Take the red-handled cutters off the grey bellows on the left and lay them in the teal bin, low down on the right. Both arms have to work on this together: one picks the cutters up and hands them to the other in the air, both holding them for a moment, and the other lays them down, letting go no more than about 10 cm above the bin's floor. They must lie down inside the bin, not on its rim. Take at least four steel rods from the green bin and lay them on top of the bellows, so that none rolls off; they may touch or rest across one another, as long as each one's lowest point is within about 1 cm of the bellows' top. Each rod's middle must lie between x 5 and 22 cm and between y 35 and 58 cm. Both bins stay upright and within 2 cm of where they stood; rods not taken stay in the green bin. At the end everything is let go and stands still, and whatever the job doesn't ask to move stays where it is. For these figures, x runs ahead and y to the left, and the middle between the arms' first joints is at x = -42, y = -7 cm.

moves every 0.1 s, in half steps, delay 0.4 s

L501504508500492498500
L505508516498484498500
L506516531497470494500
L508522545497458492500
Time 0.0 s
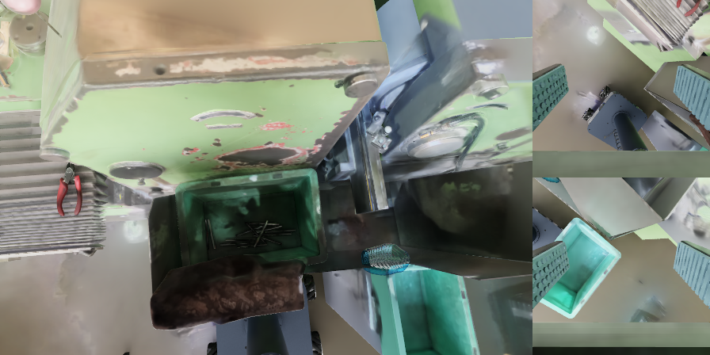C579 R631614222498595530571480567085 L385615201496596529572482567086

L510526551497452492500
L510528553497450490500
L510530553495450490500
L510528553495448490500
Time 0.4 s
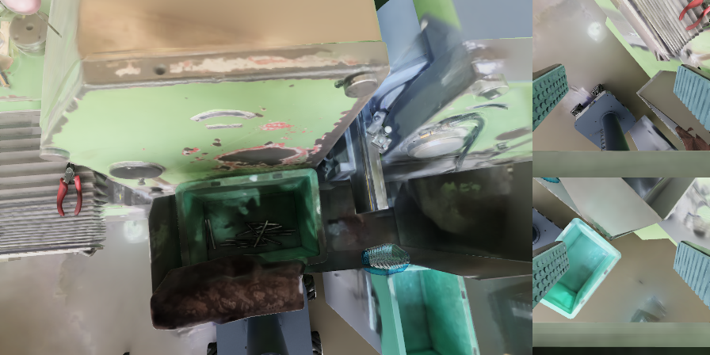C579 R631614222498595530571480567085 L385616204495596528561481577086

L512528553495448490500
L512530553495450490500
L512528555497448490495
L512528553497448490495
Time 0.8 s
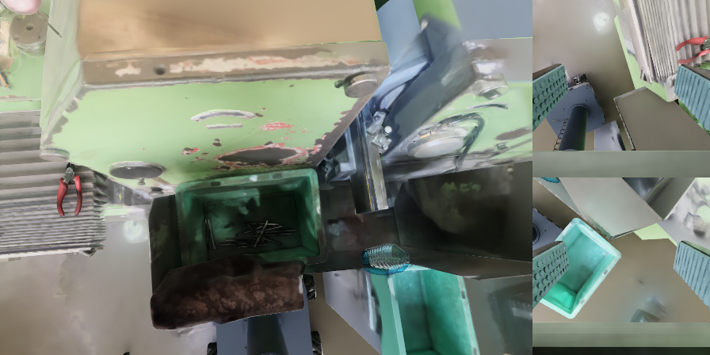C579 R631614222498595530571480567085 L387622217493597522518479596086

L512528553495450490495
L512530553495450490500
L512530553495448490500
L512530553495448490500
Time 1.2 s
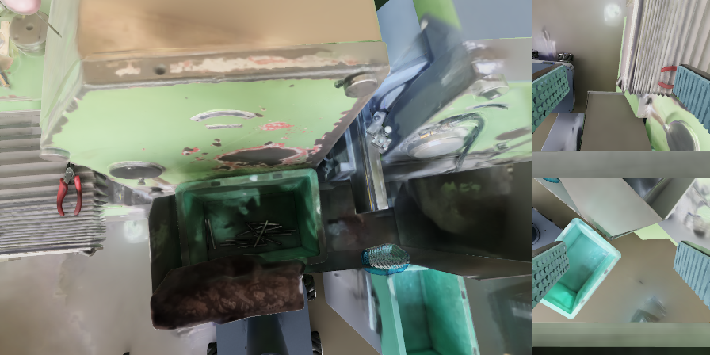C579 R631614222498595530571480567085 L388628228494598517475482595083

L512532553497450490500
L512534551497448490500
L512538553495448494500
L514540555494448498500
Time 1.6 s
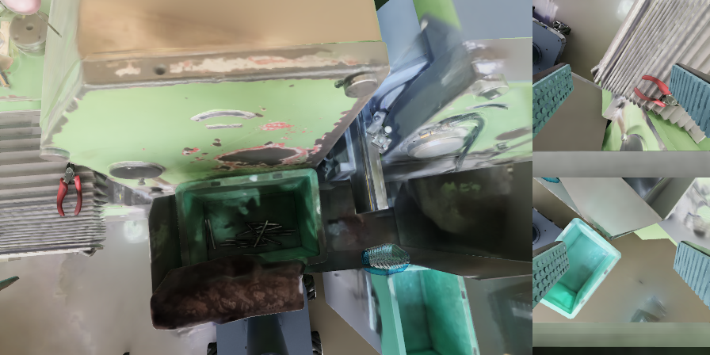C579 R631614222498595530571480567085 L390633238496599512441488580080

L514542555494448498500
L514542553492448497500
L514542551492450497500
L514540549494452498500
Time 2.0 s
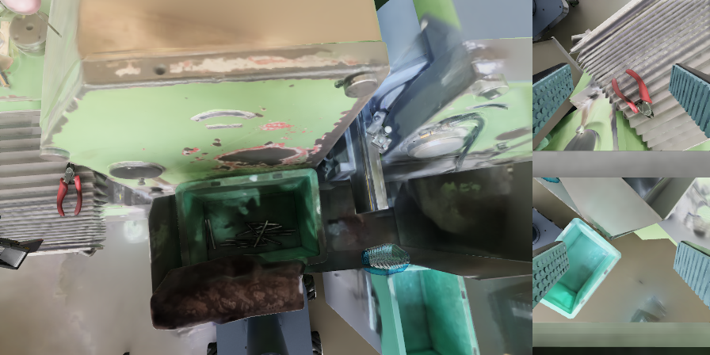C579 R631614222498595530571480567085 L391641251499600507410496544080

L511530535496466498500
L510522523498480498500
L507512513498490498500
L504506504
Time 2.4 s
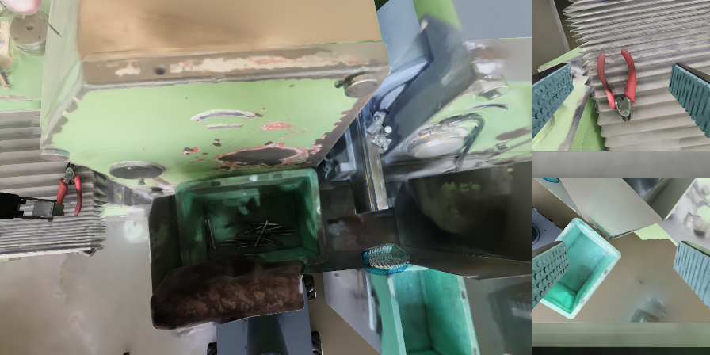C579 R631614222498595530571480567085 L393649263499600502400499504080

L504504500
L504504500
L504502502
L502502500
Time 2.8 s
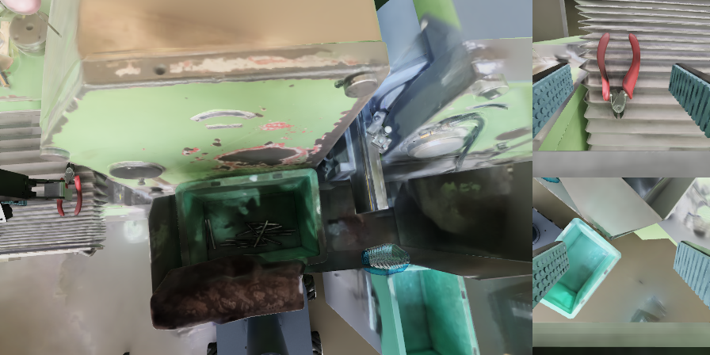C579 R631614222498595530571480567085 L394652267500600501401500489080

hold
hold
hold
hold
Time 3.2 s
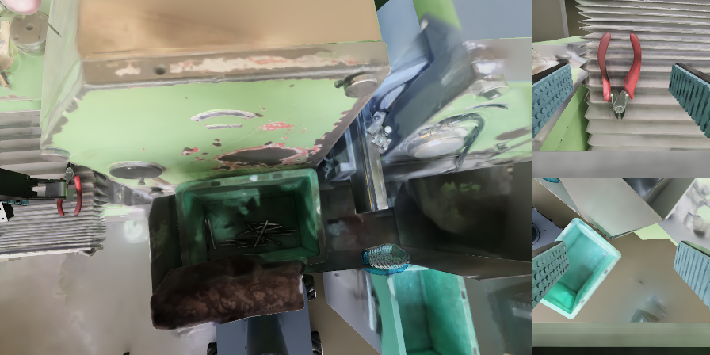C579 R631614222498595530571480567085 L394652267500600500401500489080

L503522492500502500500
L503544486500504500500
L501552488500502500492
L501554492500502500492
L500540496500502500494
L500528498
L500514500500500500460
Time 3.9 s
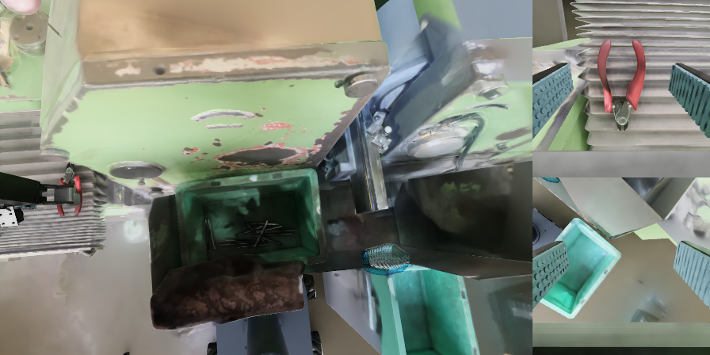C579 R631614222498595530571480567085 L395659265500600500400500491079

L500504500500500500460
L500500500500500500460
L500500500500500500460
L500500500500500500460
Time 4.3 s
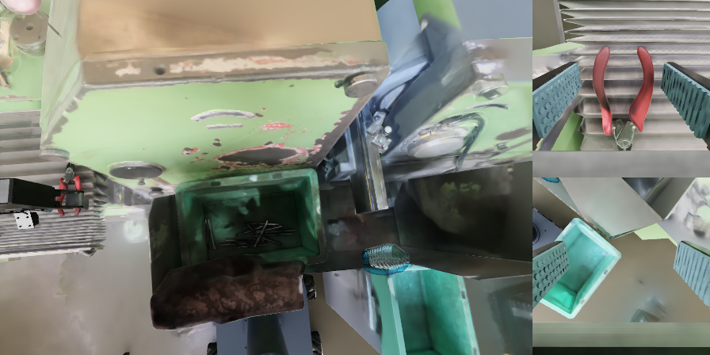C579 R631614222498595530571480567085 L395666265500600500400500492069

L500500500500500500460
L500474496
L502450494
L509442489
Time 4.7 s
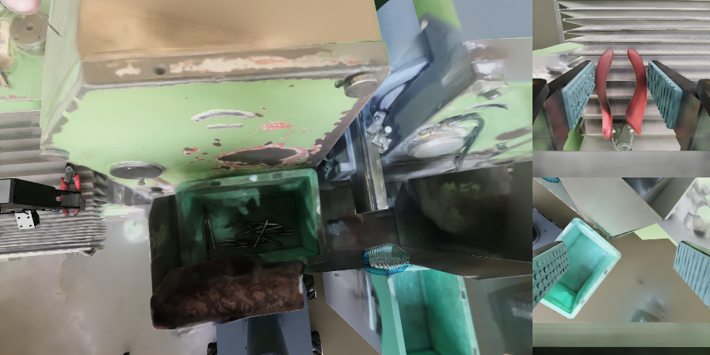C579 R631614222498595530571480567085 L395666265500600500400500492046

L513442483
L507466491
L500492498
hold
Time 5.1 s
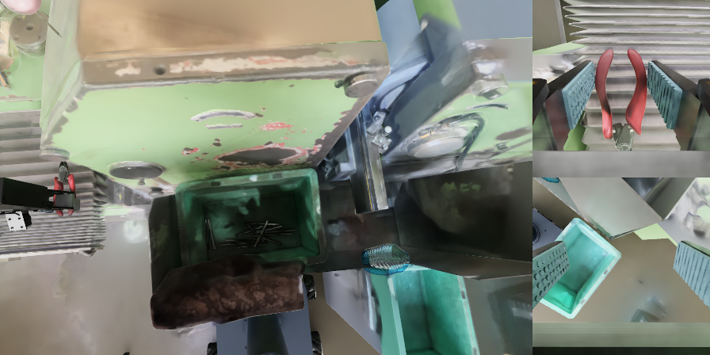C579 R631614222498595530571480567085 L395660264500600500400500492046

hold
R480494498500496500500 L508486481500506500490
R462486495498492502500 L515472463500512498490
R432476492496484504500 L529452438500520496490
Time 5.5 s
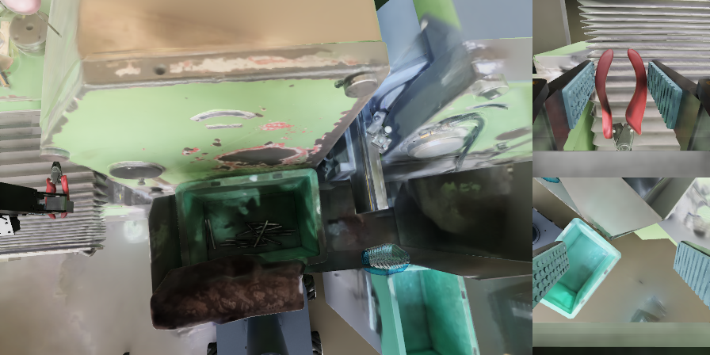C579 R631614222498595530571480567085 L397654262500600500400500492046

R406468492496478504500 L541436419502526494490
R394468491496474504500 L551432422505538492490
R390472491496474504500 L558434431505548490490
R390476493496474504500 L567438441505552490490
R388480495496474504500 L577438448507554491490
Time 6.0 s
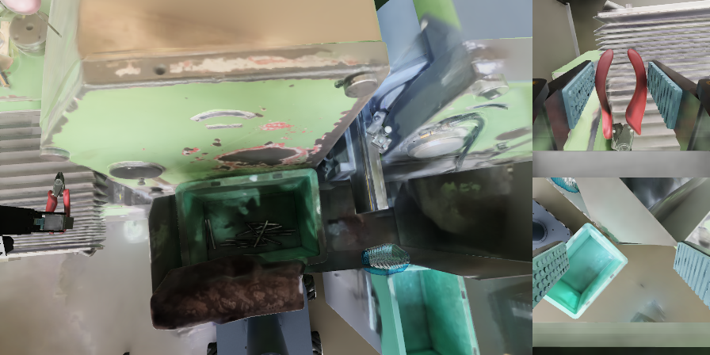C579 R620611221494596527566483574085 L402647252502600500400502503046

R386486499496474504495 L586444453507554489490
R386490499496474504495 L594452458507554491490
R386496501494474503493 L603462462509550491490
R385502503494472503500 L613468467509546491490
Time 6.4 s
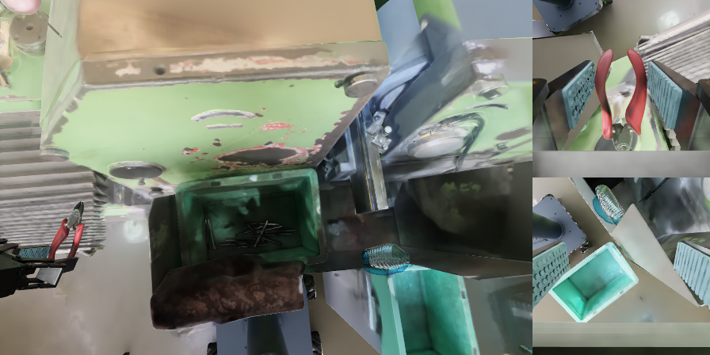C579 R596604220486596523550487585085 L416633237510600502409508540046

R385502505496474504500 L617478473509542493490
R385502503496474504500 L620486478510540495490
R383504502494474503494 L624492482510538495490
R385504505494474503494 L626498484509536493490
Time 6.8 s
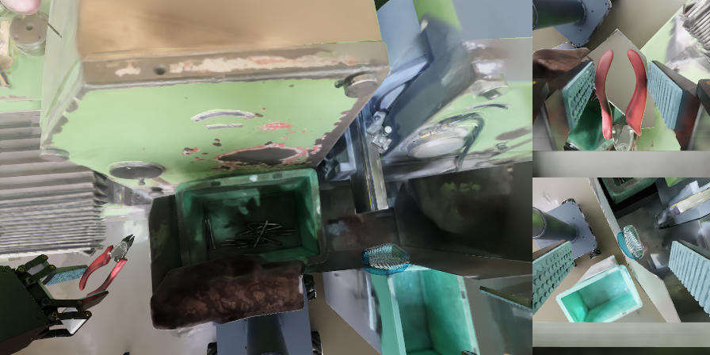C579 R572602220479597516533492594079 L437623228518598502432511573046

R385504503496474504493 L626500484509534493490
R385504503496474504500 L624500486510534495490
R393504503494476503500 L620500486510534495490
R402504502494478503500 L614500485508532495490
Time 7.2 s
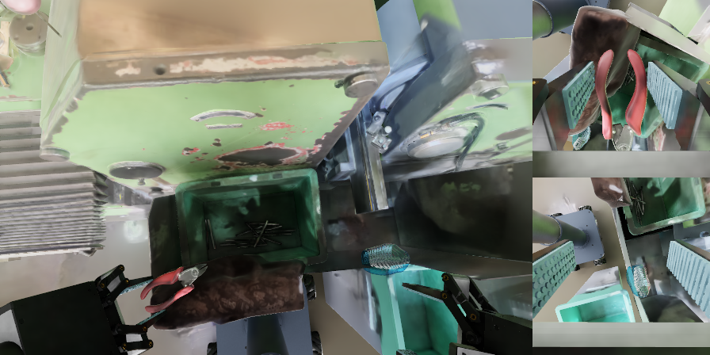C579 R547603221474596508514496599075 L463620224524597503457507590046

R432504498498484502500 L579500488504522496490
R458502499498492502500 L551500492502514498490
R480502500 L524500498502506500490
R496502500 L506502498
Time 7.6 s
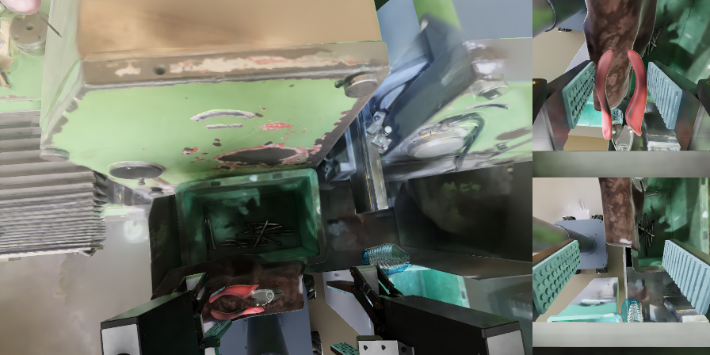C579 R524603223470595499495500600071 L489620221529596504482502598046

hold
hold
R496522498
R490544497
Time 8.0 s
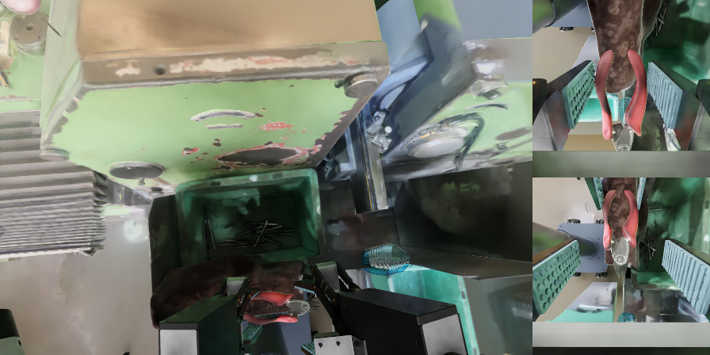C579 R515603223469595496489501599071 L499620220531595503492500600046

R488550499500500500492
R488552497500500500492
R490540497500500500494
R492530499
R496514502500500500460
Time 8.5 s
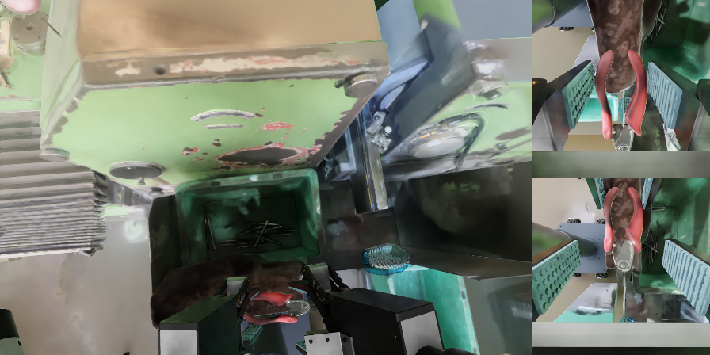C579 R514609222469595495489501599069 L499620220531595503492500600046

R500502500500500500460
R500500500500500500460
R500500500500500500460
R500500500500500500460
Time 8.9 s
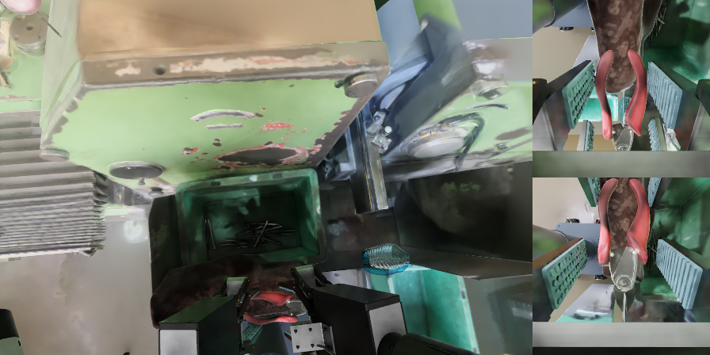C579 R512617221469595495488501599056 L499620220531595503492500600046

R500500500500500500460
hold
hold
hold
